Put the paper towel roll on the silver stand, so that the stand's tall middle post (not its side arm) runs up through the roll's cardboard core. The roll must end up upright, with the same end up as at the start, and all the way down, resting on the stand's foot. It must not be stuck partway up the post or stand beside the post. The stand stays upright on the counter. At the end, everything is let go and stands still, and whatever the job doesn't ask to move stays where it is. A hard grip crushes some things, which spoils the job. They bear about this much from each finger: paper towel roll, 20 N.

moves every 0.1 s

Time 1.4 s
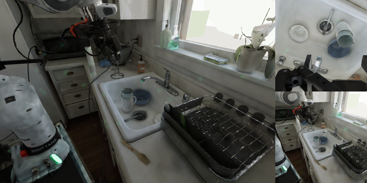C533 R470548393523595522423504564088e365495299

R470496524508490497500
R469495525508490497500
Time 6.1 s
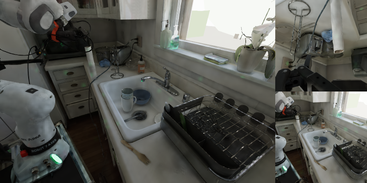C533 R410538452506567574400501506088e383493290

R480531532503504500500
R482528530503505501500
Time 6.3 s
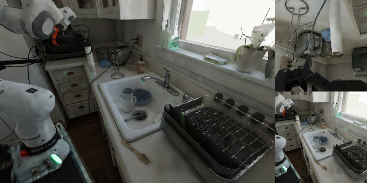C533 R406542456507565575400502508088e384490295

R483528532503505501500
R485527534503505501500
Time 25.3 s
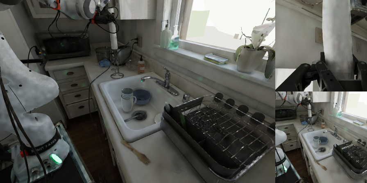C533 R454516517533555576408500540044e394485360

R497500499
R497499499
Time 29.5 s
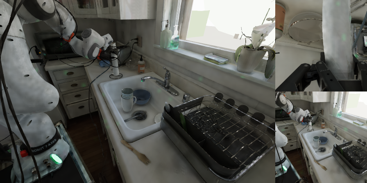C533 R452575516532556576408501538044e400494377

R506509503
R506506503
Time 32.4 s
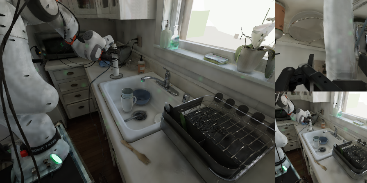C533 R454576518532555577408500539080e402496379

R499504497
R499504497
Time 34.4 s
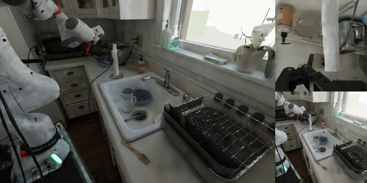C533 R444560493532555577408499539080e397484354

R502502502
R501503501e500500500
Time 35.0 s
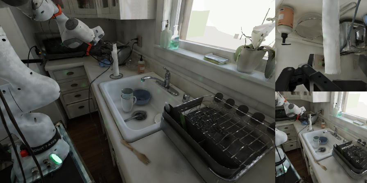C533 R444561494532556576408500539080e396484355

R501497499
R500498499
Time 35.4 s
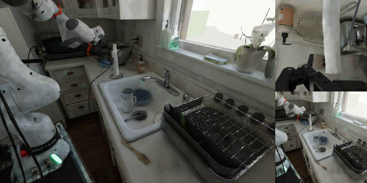C533 R444561494532556576408500539080e396484355

R499498499
R500498499
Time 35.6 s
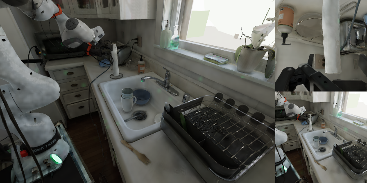C533 R444561494532556576408500539080e396484355

R500498499
R500499498
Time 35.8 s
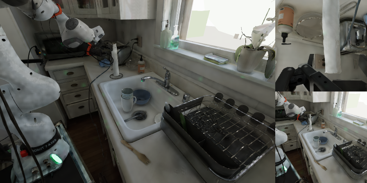C533 R444561494532556576408500539080e396484355

hold
hold
hold
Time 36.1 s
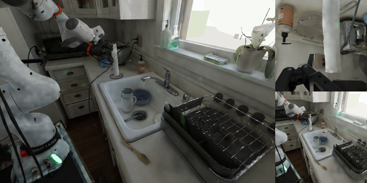C533 R444560494532556577408500539080e396484355

hold
hold
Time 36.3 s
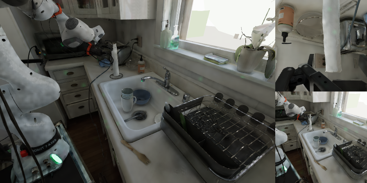C533 R444560494533555577408500539080e396484355

R499501499
R499502499
R499502499
R499502499
hold
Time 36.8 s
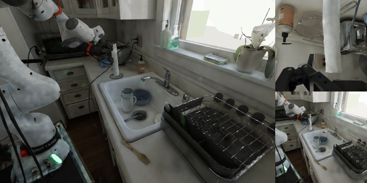C533 R444560494533556576408500539080e396484355

hold
hold
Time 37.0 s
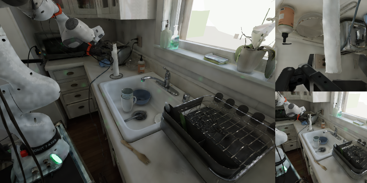C533 R444561494533556576408500539080e396484355

done
